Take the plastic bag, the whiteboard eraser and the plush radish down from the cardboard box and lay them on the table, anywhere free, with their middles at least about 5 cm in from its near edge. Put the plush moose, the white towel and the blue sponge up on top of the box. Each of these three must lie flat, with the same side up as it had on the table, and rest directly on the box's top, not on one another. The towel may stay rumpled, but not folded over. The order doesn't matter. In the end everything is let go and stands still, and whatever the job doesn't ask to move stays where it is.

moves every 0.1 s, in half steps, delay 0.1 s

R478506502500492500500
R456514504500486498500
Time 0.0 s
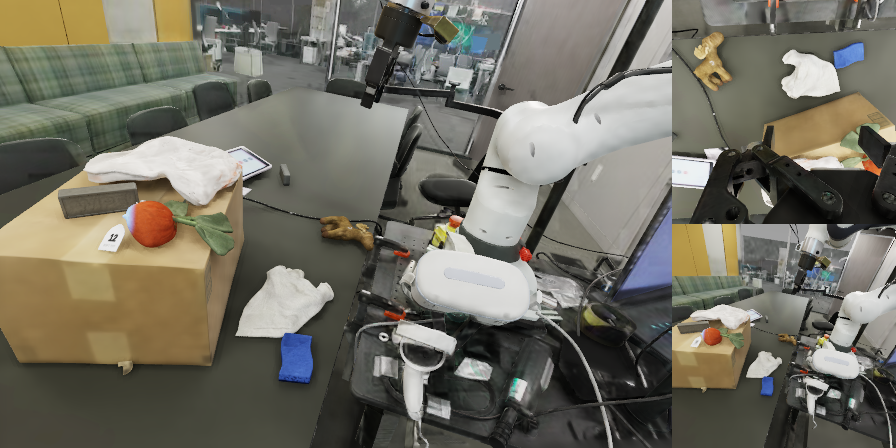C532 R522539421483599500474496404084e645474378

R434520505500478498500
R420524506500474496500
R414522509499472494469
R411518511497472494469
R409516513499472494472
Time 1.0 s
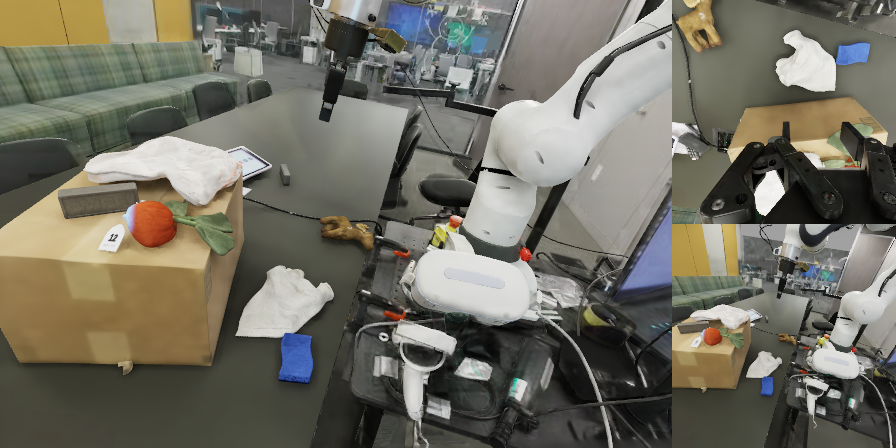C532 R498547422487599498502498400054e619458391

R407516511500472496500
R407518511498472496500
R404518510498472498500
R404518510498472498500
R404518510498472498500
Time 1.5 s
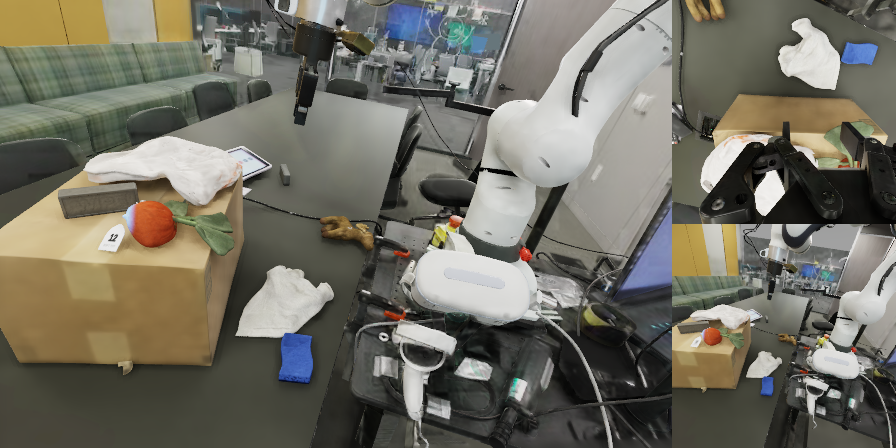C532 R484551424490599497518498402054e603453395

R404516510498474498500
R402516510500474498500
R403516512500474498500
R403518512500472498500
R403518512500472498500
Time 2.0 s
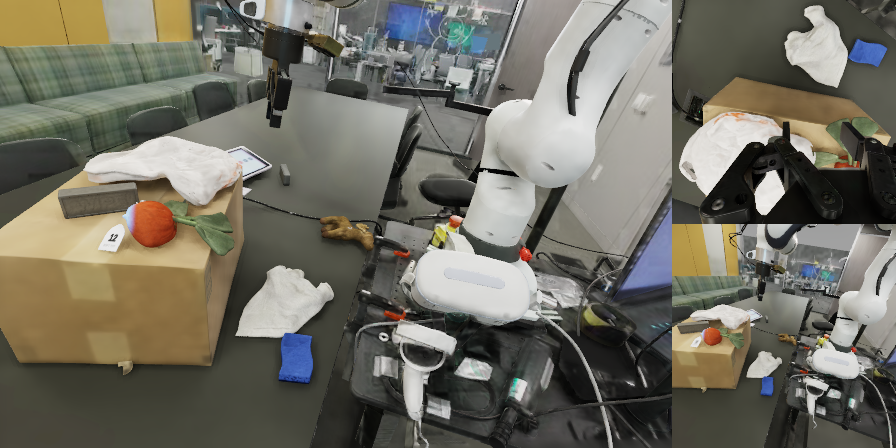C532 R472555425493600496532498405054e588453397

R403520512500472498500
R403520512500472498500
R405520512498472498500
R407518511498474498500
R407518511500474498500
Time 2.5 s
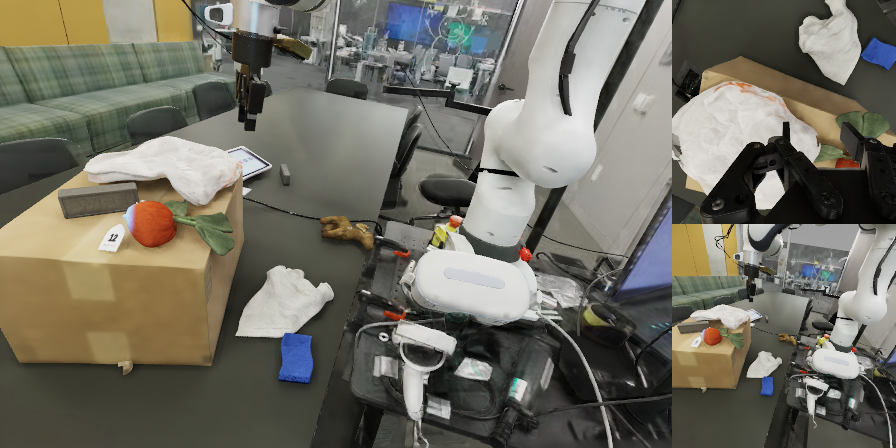C532 R458559426495600496547499411054e572455398

R409518511500474498500
R410518509500472496500
R410518507500472496500
R410518507500472496500
R410518505500472496500
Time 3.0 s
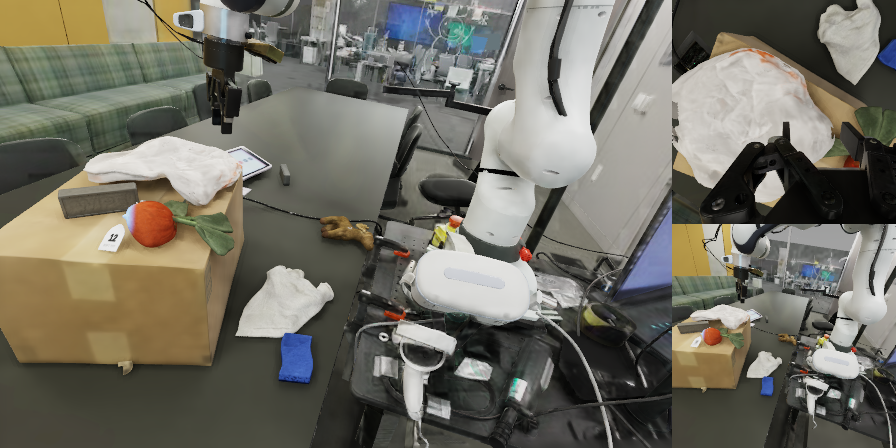C532 R443564429496600497561500421054e556461399

R410518505500472496500
R410520507498472496500
R408520509498472496500
R409520511498472496500
R409520511498474498500
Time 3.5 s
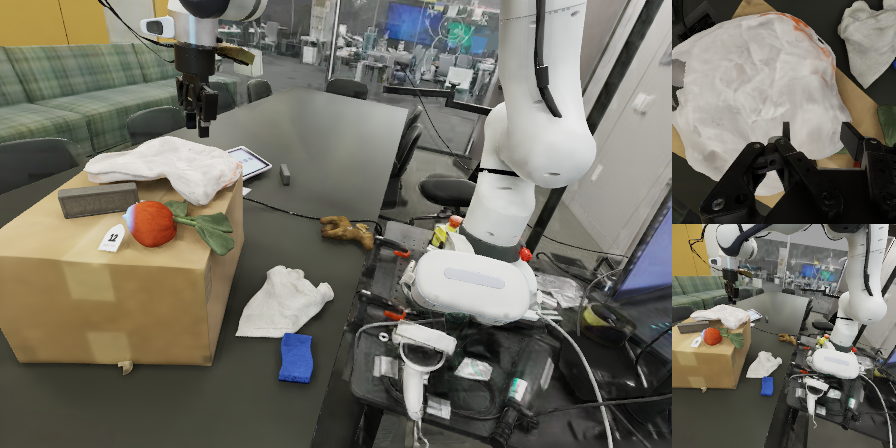C532 R431568429498600499572500430054e544468400

R409522511498474498500
R409522511498474498500
R411522511498472498500
R431514511498480498500
R435514511498482498500
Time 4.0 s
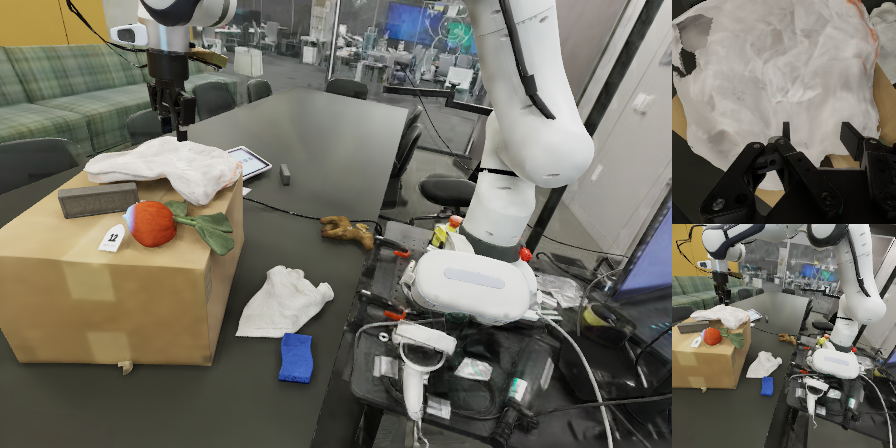C532 R418573430499600500581500442054e532479402

R441512510498482498500
R443510510498482500500
R455506509498486500500
R461508510500488500500
R467506509500488500500
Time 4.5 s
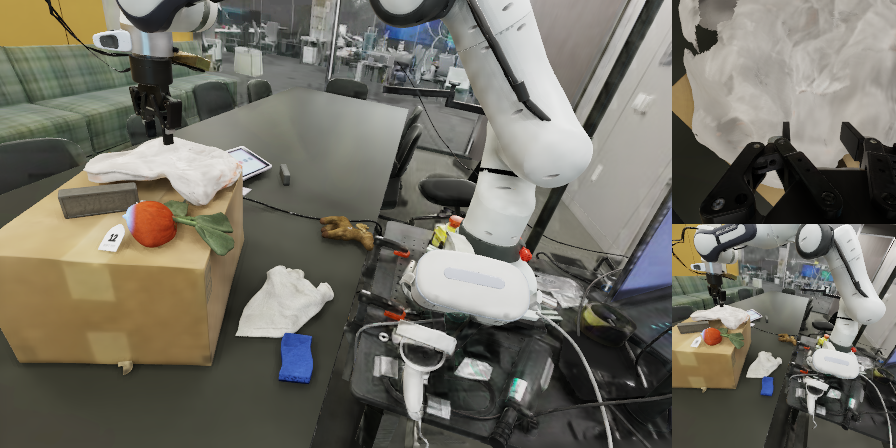C532 R410576431500600500586500449054e525488403

R469504507500488500500
R471504509500490500500
R473504509500490498500
R475504511500490498500
R475504511500490500500
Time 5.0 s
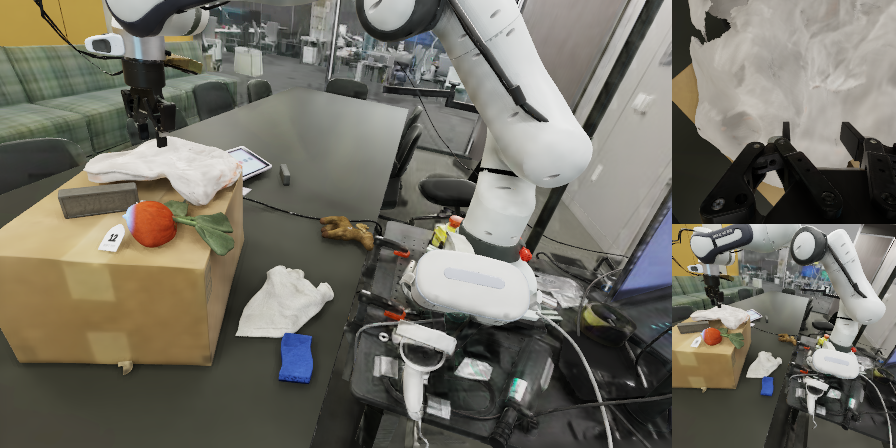C532 R406578431500600500588500453054e522493404

R481500510500492500500
R485498510
R491494509
R493492509
R495492509
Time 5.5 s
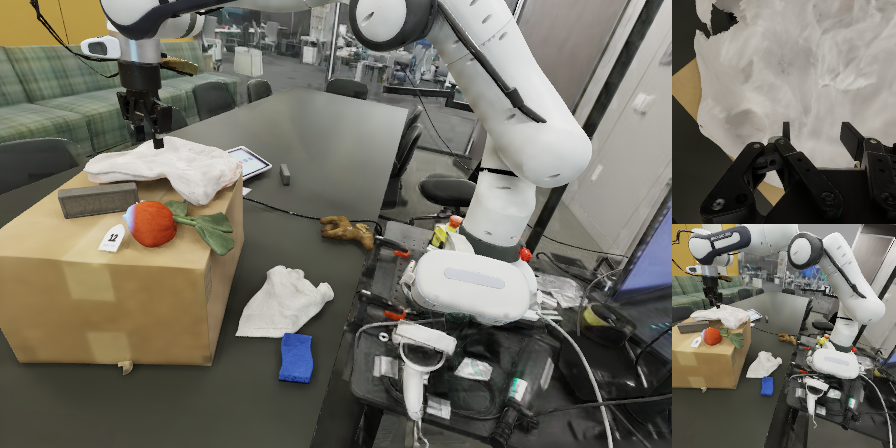C532 R404579431500600500589500455054e520496405

R495492509
R495494507
R496498504
hold
hold
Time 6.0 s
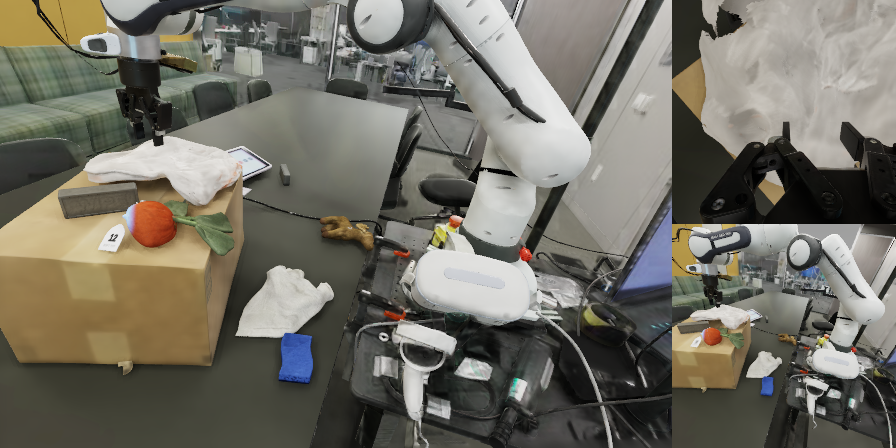C532 R403578432500600500590500456054e520497405

hold
hold
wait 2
R488500505
R477504508
R473516511500498500500
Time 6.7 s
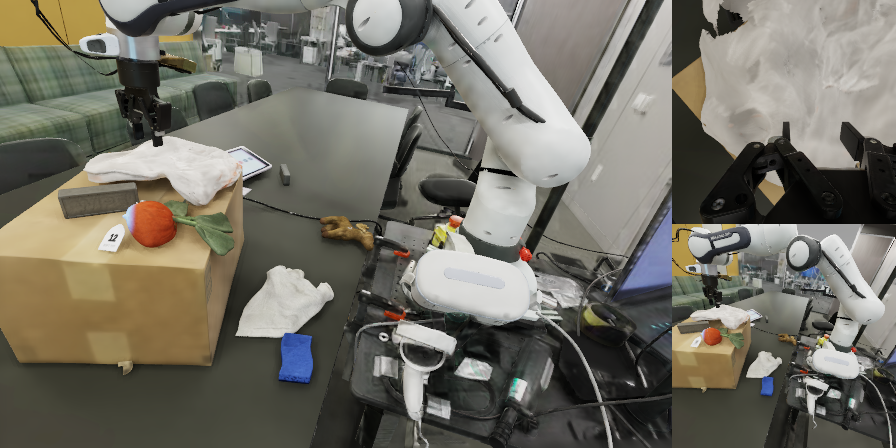C532 R403578432501600500590499457054e519499406

R471532511
R477546508
R484552504
R488552501
R490544501
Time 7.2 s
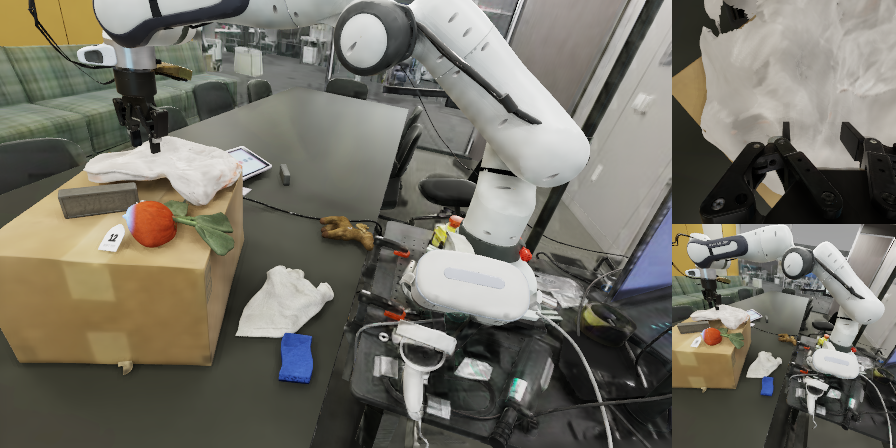C532 R400584433502600500590498457054e516506407

R488538501
R488530503
R490526503
R492524501
R492522501
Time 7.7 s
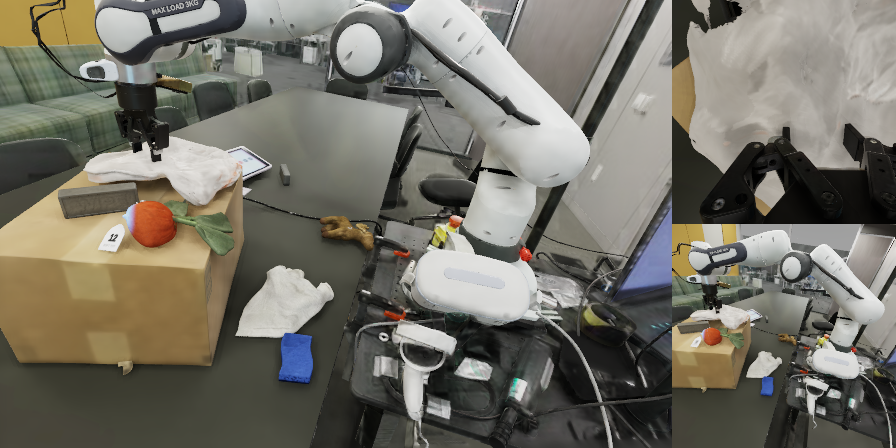C532 R400591434502600500590498457054e515509407

R494524501
R496524500
R496520500
R498514500
R498508500500498504460
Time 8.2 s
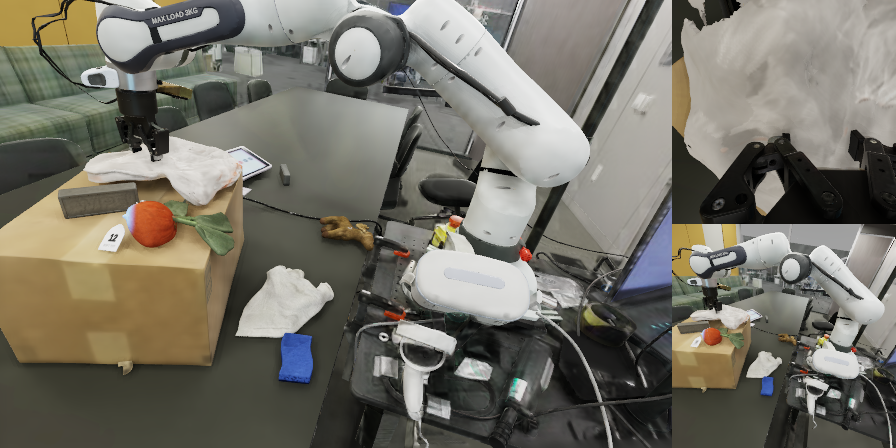C532 R400594434502600500590498457054e515510407

R498504500500498504460
R498504500500500504460
R498506500500500504460
R500510500500500504466
R500508500500500504468
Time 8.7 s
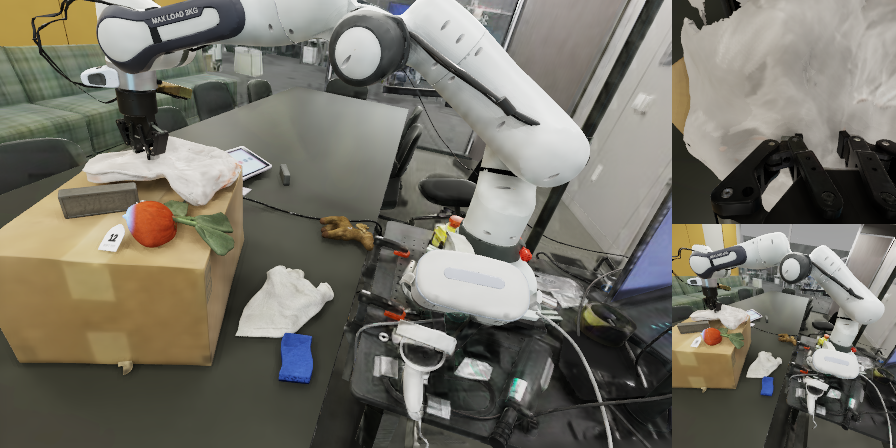C532 R399593434502600500591498458032e515510407

R500508500500500502468
R500508500500500502468
R500508500
R500508500
R500506500
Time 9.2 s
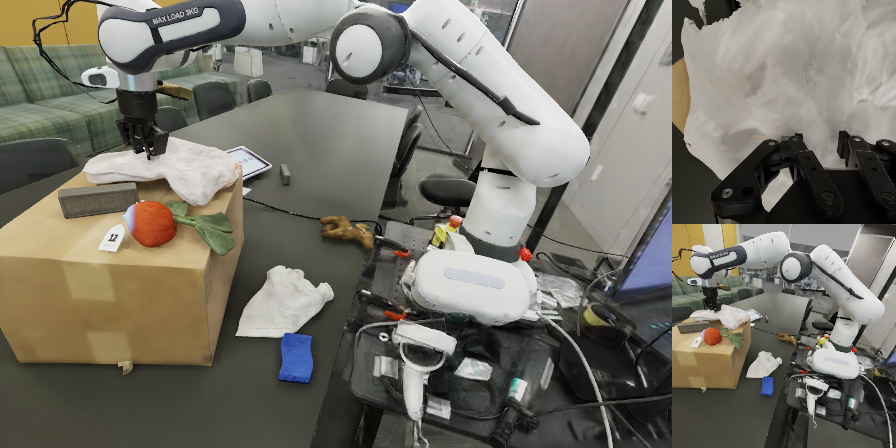C532 R399594434501600500591499458032e515508407

R500506500
R500506500
R500506500
R500506500
R500508500
R500508500
R500508500
R500506500
R500506500
R500474500
R500444500
R504396496500508500490
R505354491500518500490
R519330474500530498490
R530326459500536498490
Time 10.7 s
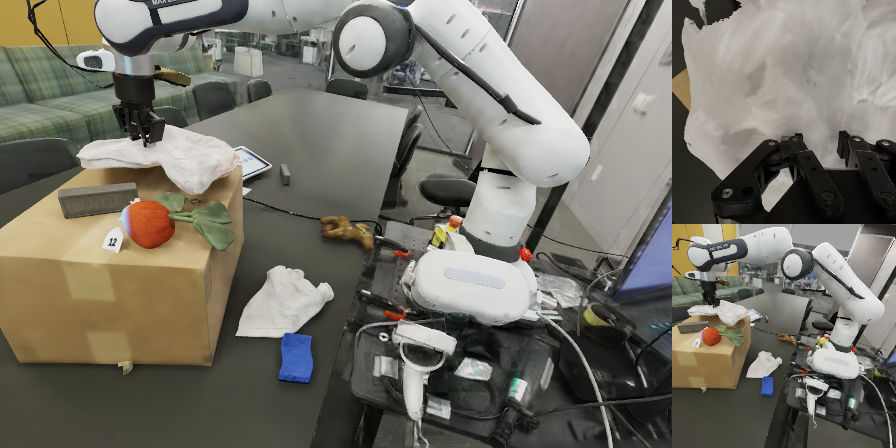C532 R398583433499600500589501455032e517505407

R540354442500536496490
R547382427499534494490
R554418420499532494490
R560440422501530492490
R565454425501528492490
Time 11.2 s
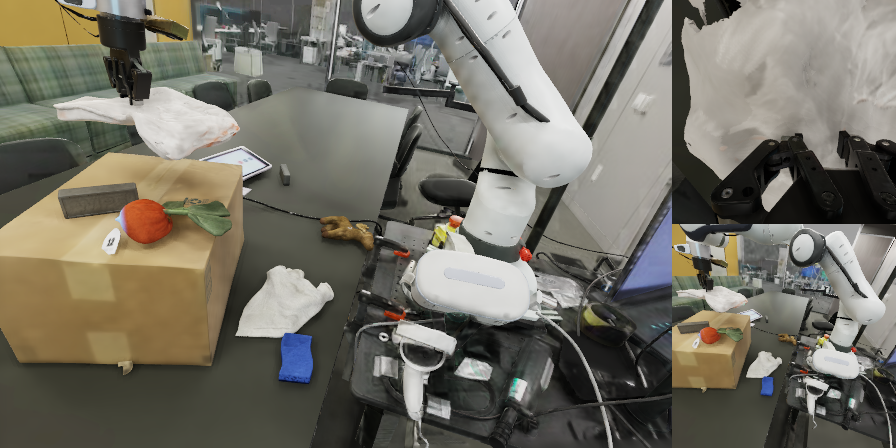C532 R402559422498600499579501438032e522492402

R563460429501528494490
R565466427502530496490
R565470423504530498490
R566472419504530498490
R556476440504524498490
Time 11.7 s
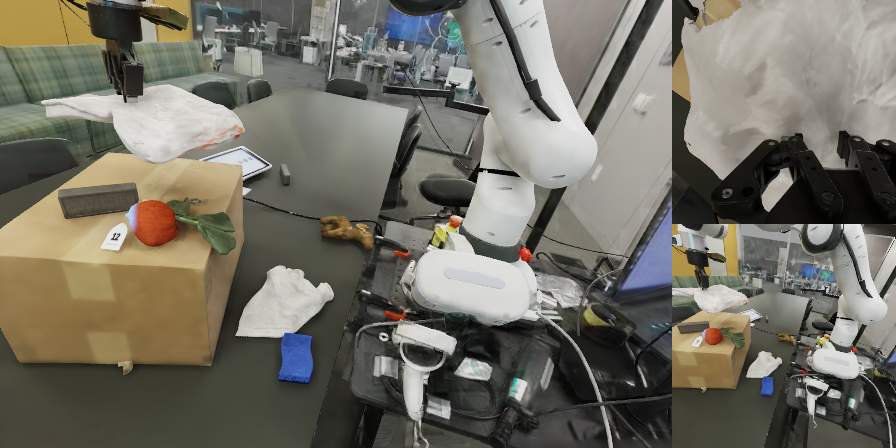C532 R408555408500600498570499429032e528483397

R556480440502526500490
R556484440502528500490
R559488432502530500490
R551488445504524500490
R550488441504526500490
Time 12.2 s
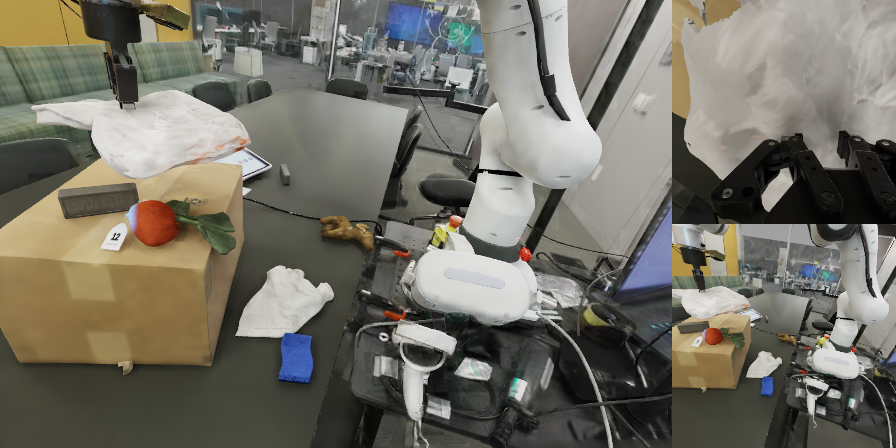C532 R416554394500600499560499420032e535475392

R550490437502528500490
R553494428502530500490
R545492445502524500490
R544494441502524502490
R544494437502526502490
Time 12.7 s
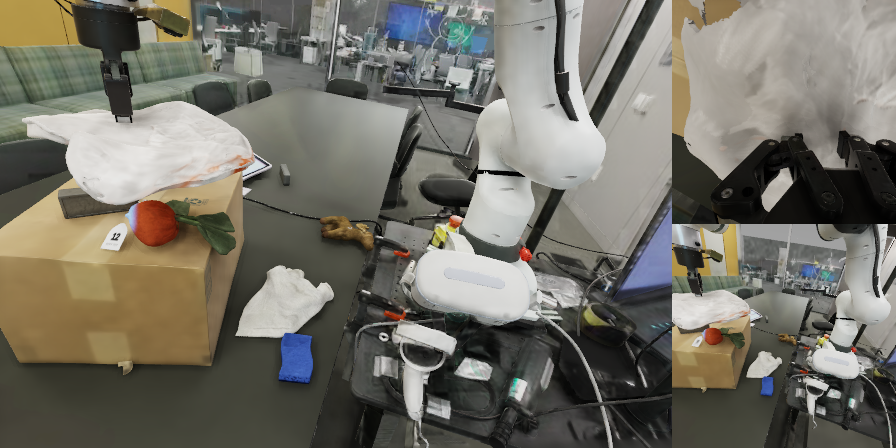C532 R422555379501600499549499413032e541470387

R545496427502530502490
R538494442502526500490
R538496440502526500490
R538496436502528500490
R539500428502530502490
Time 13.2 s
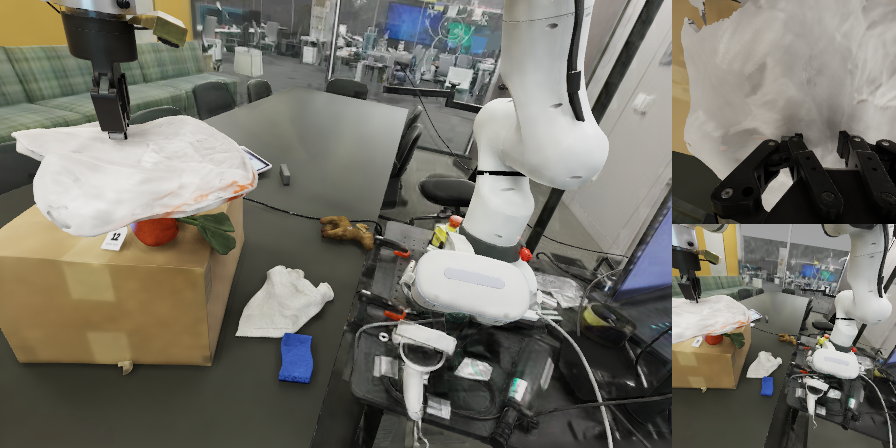C532 R428557366501600499538499407032e545468384

R532496442502524502490
R532498438502524502490
R532498437500526502490
R533502428500530500490
R529498445502526500490
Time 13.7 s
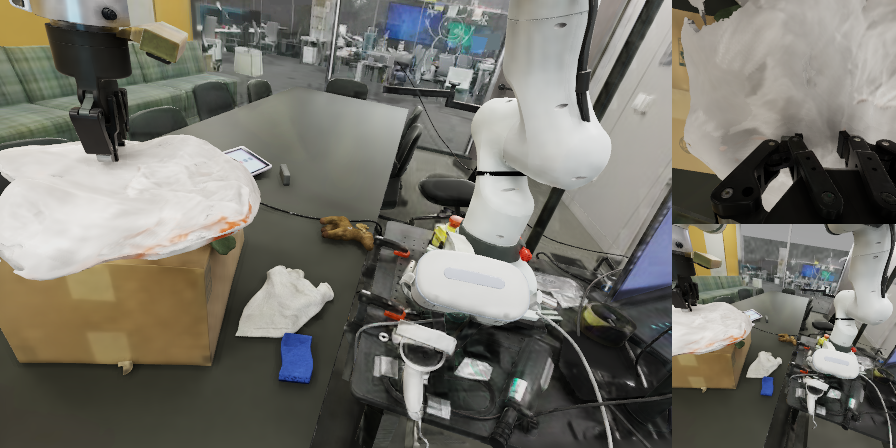C532 R433559352501600499526499403032e547467380

R528502441502526500490
R524504435502528502490
R525508425502530502490
R520506442502524502490
R518512440502524500490
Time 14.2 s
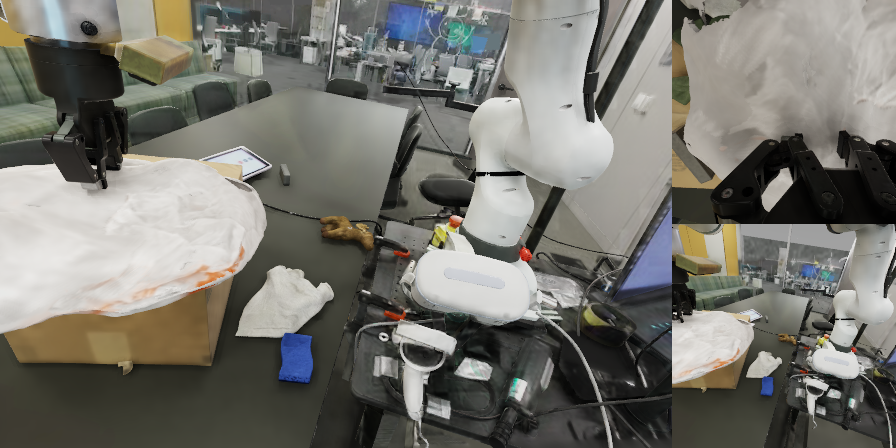C532 R438562337500600499513499401032e548467377

R514518436502528500490
R513526428502530500490
R506522441502526500490
R505524445502524500490
R501524448502524502490
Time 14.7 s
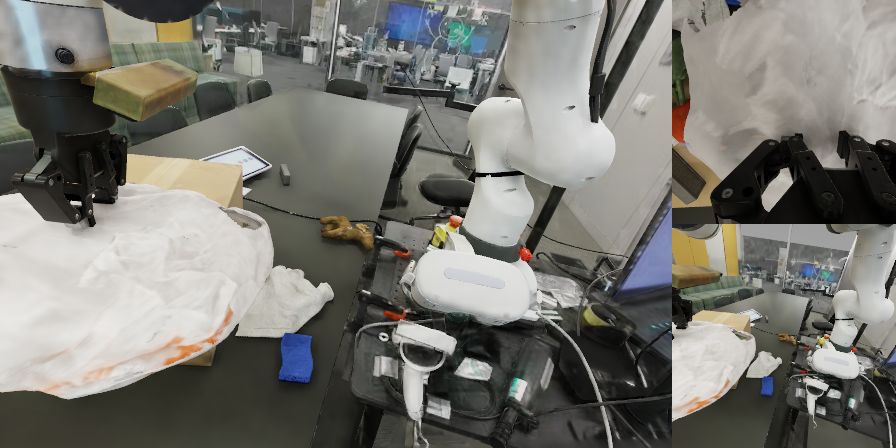C532 R442566325501600499501499400032e547468373

R499528446502526502490
R500534442502526502490
R500542442502526500490
R499548446502526500490
R496554456502526500490
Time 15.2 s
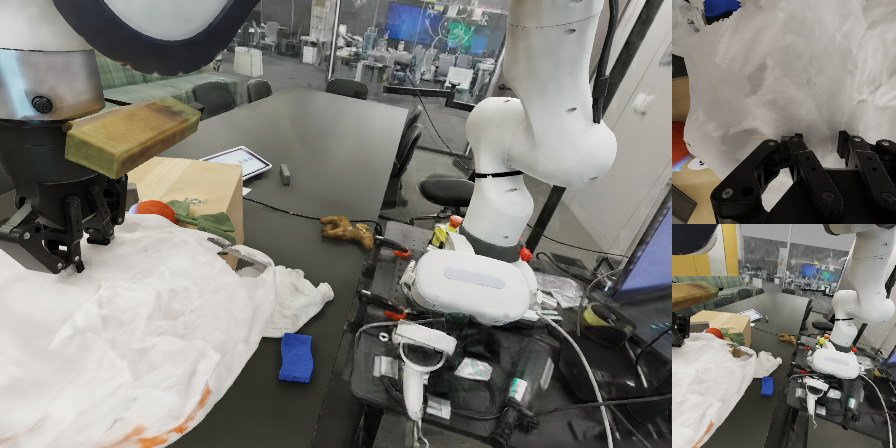C532 R444574315500600499490499401032e545471369

R494560462502528500490
R493564473502528500490
R494568480502528500490
R495570488502526500490
R495572494502526500490
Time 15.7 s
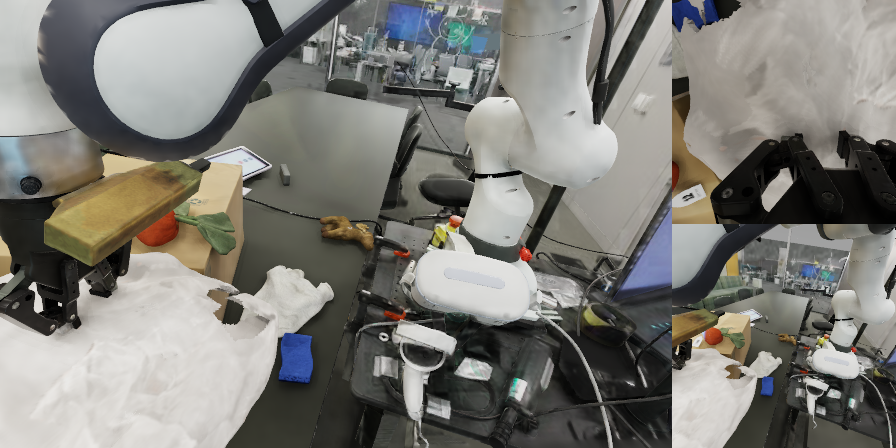C532 R445585309501600499478499402032e542475365

R496580500502528500490
R499586506502532500490
R499592508502532500490
R497568508502526500490
R497568506502528500490
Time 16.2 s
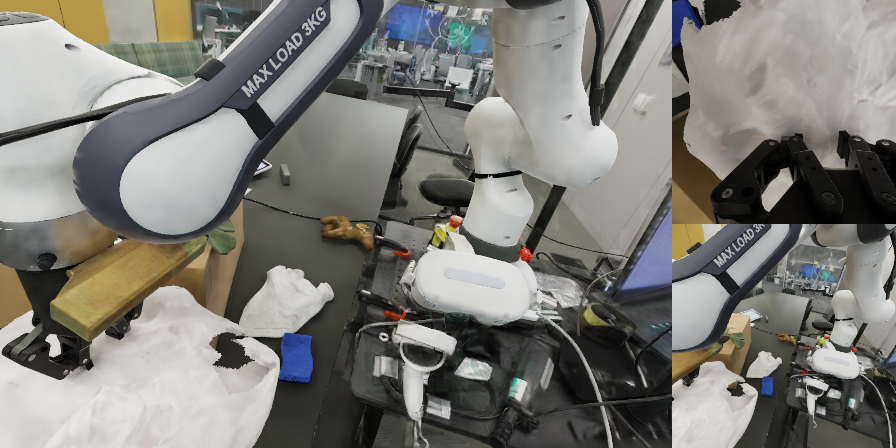C532 R446603309501600500465500406032e538481362

R495570507500530500490
R497582506500532500490
R497566506500526500490
R495572507500528500490
R494576505500530500490
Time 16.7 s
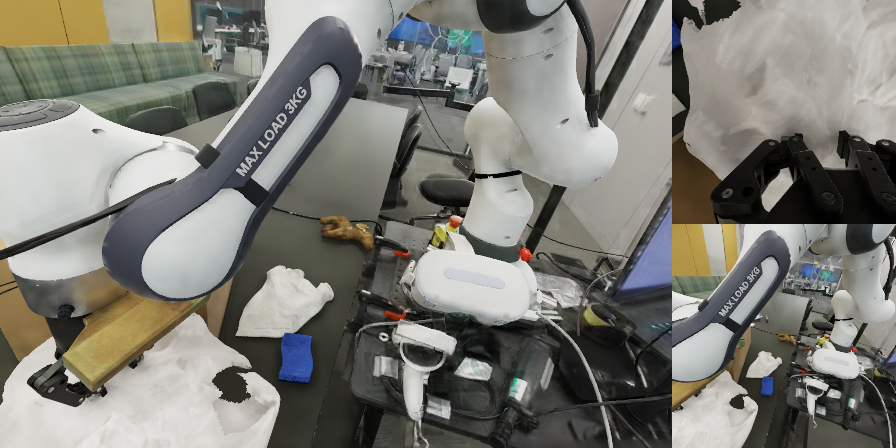C532 R447616310500600500455500411032e534487359

R492584505500532500490
R492566505500526500490
R490564503502526500490
R486562501502526500490
R484572500500530500490
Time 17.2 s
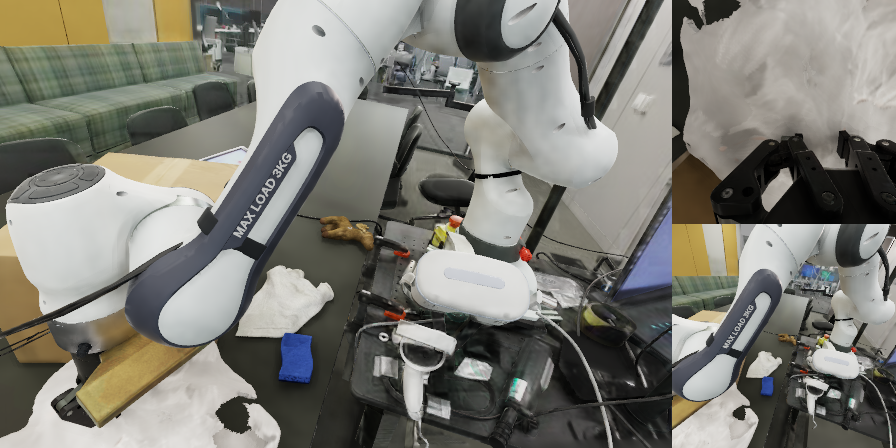C532 R448630312501600500444500417032e530494357

R482584498500532502490
R482592498500532502490
R480576498502526502490
R480566496502524502490
R478552496502522502490
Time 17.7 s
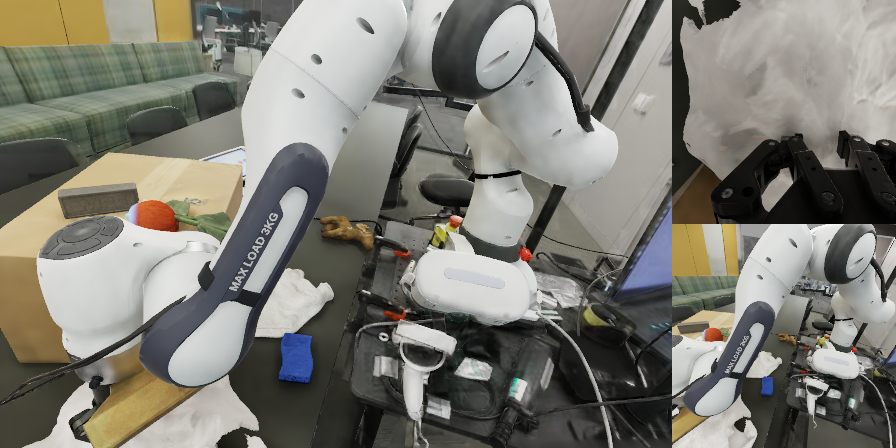C532 R449646312501600499433500425032e527503354

R478540496502520502490
R480534498502516500490
R482530498502512500490
R484526500500510502490
R484518500500508502490
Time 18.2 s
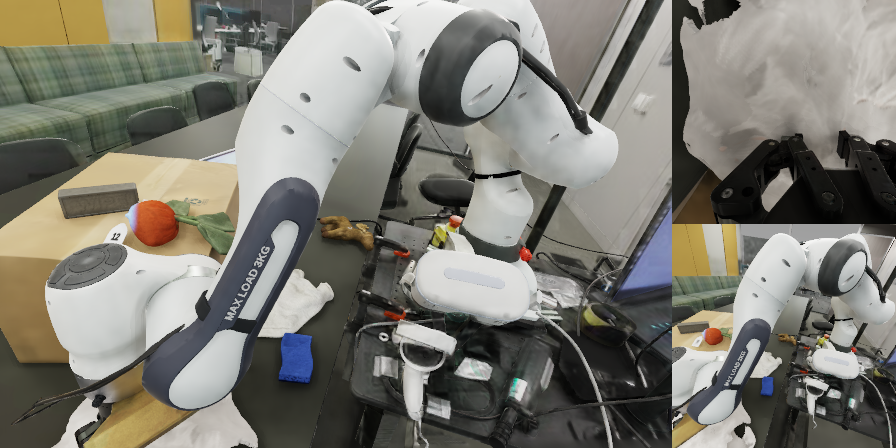C532 R449653312501600500430500428032e525508352

R486516499500508502490
R486516499502508500490
R486516499502508500490
R486518499502508500490
R486516499500508500490
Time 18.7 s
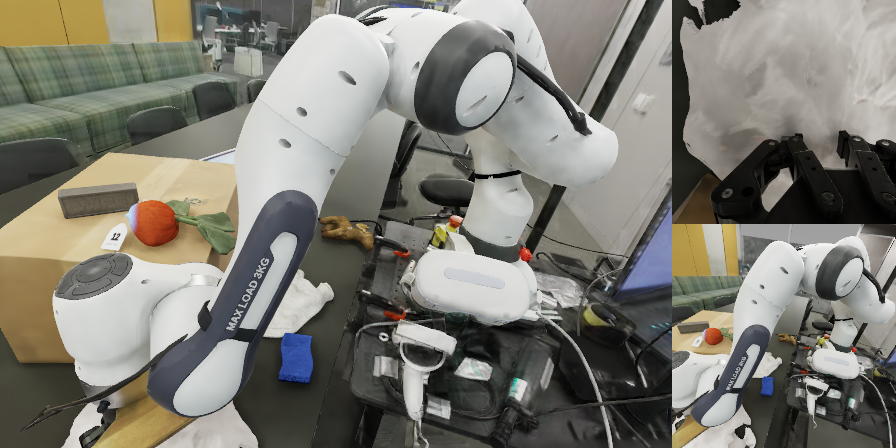C532 R449655313501600500430500428032e525510352

R486510499500508502490
R484504498500508502490
R484502498500508500520
R486500497500508500520
R486500497500508500520
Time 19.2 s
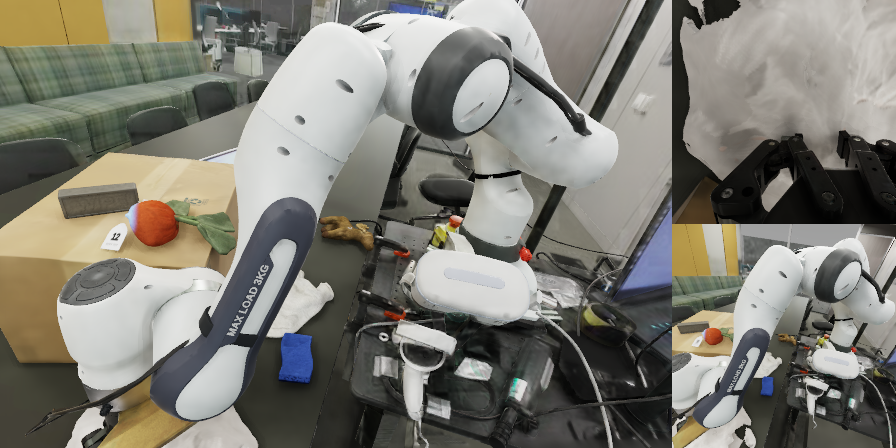C532 R449657313500600499430500429035e525512351

R488500501502506500513
R492500503504504500505
hold
hold
hold
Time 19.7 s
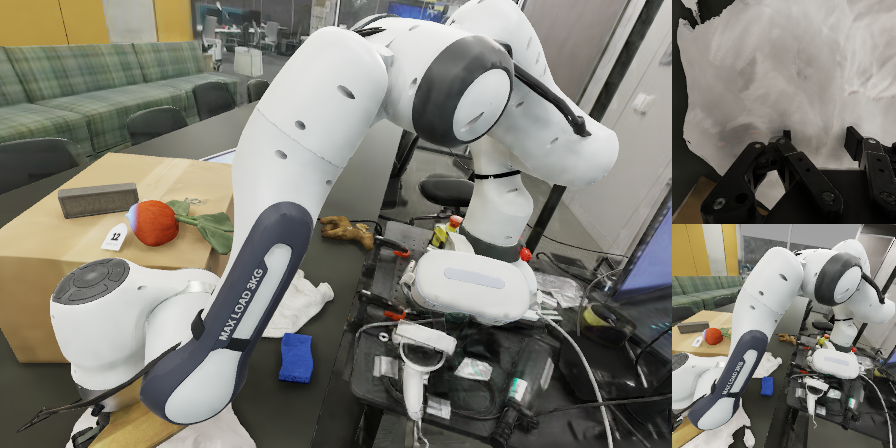C532 R447657312500600500428500431052e525513350

hold
hold
hold
hold
hold
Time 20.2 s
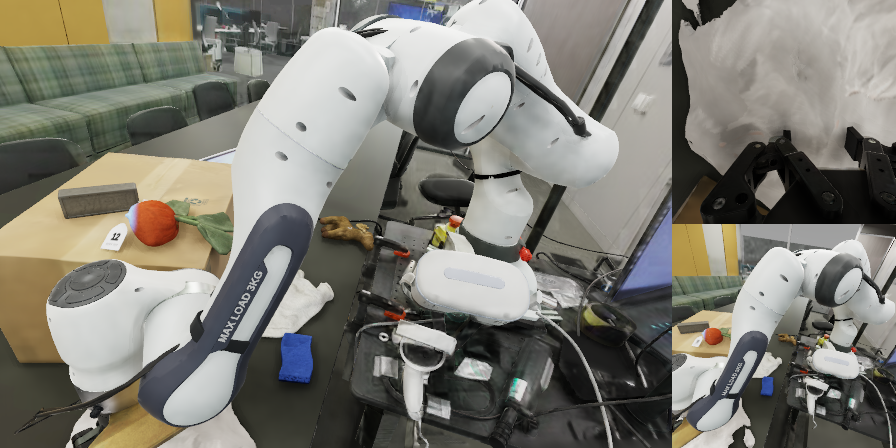C532 R447657312500600501428500431052e525512350

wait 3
R502470500
R502442500
R513412511
R527388525500496500500
R549380545500494498532
R568378559500492498532
R579388570502490498529
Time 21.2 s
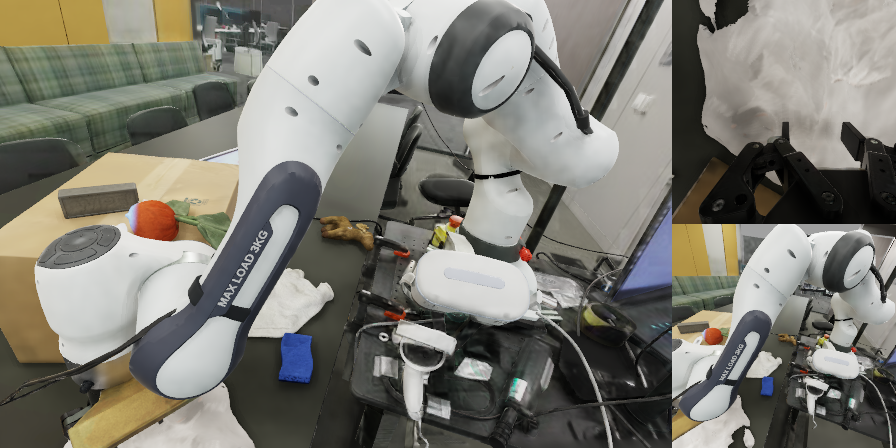C532 R447644313499600500427499431060e528503352

R584396576502488498520
R582408578502488500511
R580416576500488500500
R576428577500488502500
R572434575498488504500
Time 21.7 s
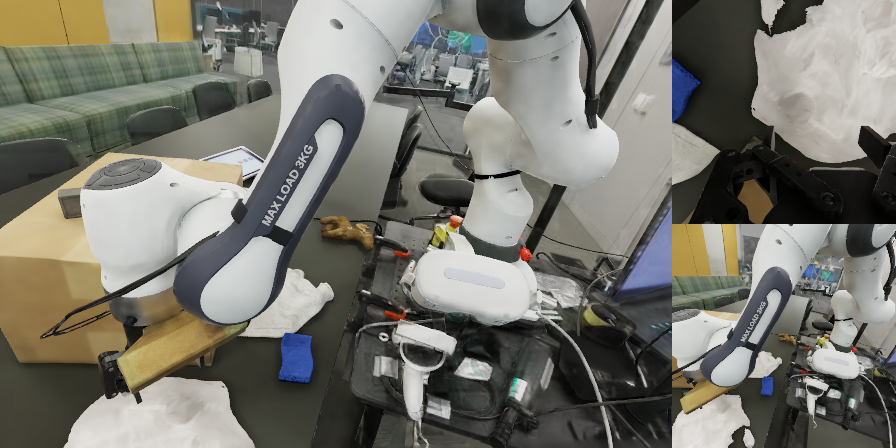C532 R458628325502600500429502429084e536484359

R568444578498488504500
R566450578498488504500
R562458578500486504500
R560464578501486506500
R558472577499488506500
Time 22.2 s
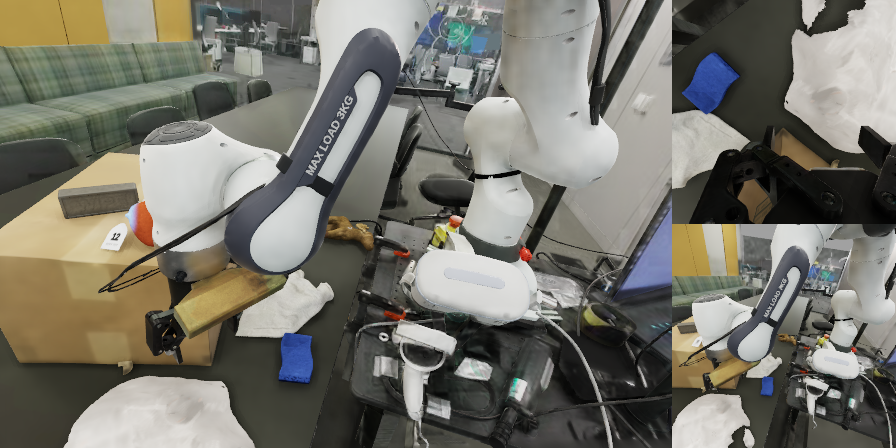C532 R467622336503600500431502428084e543475366

R556476575499488506500
R554482577499488506500
R552486577499488506500
R550490575499488506500
R550494575499486506500
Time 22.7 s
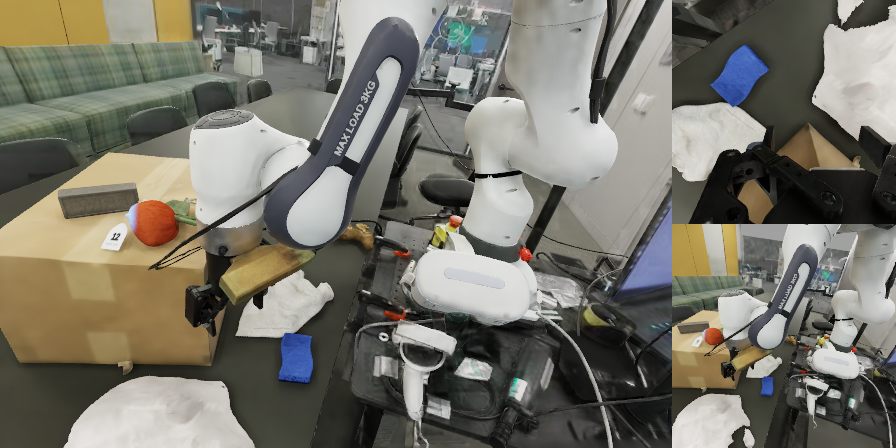C532 R476621350503600500433502426084e547469372

R548496576499486506500
R546500574499488506500
R544502574499488506500
R541504572499488506500
R539506572499488506500
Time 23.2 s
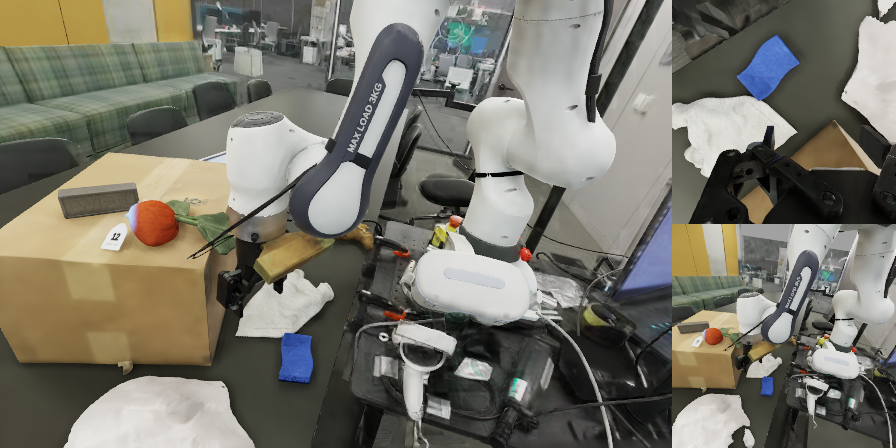C532 R482623362503600500435502424084e549467376

R539508570499488506500
R537510569499488506500
R535512567499488506500
R533514567497488506500
R531516565497490506500
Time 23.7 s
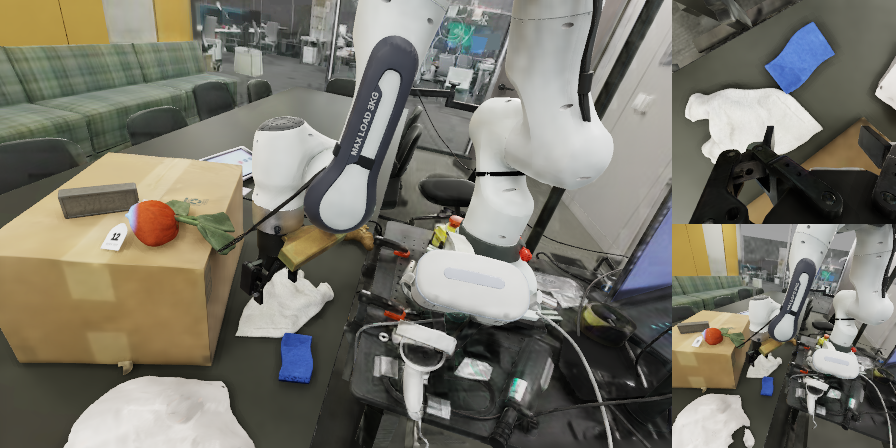C532 R488627375502600501438502422084e547466381

R529520565496490504500
R526524564498490504500
R524528564498490504500
R522532562499490506500
R520536562499490506500
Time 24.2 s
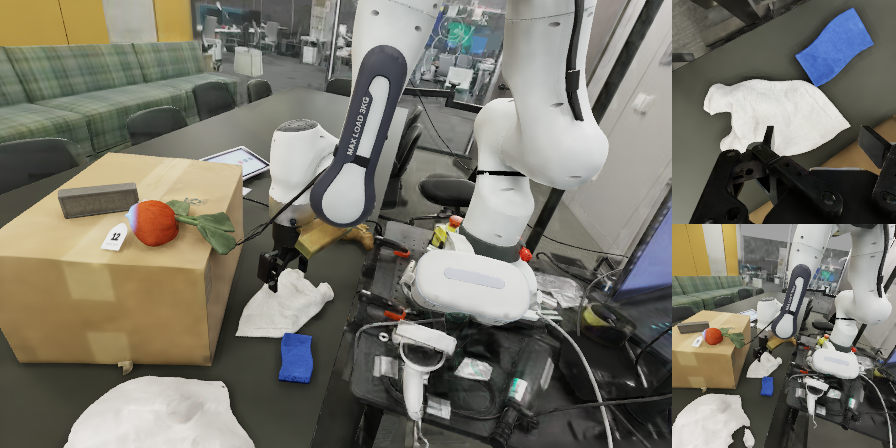C532 R493631388503600501440502420084e545467386

R520538562499490506500
R518540560498490504500
R516540561498490504500
R510528539498490504500
R507528533499490506500
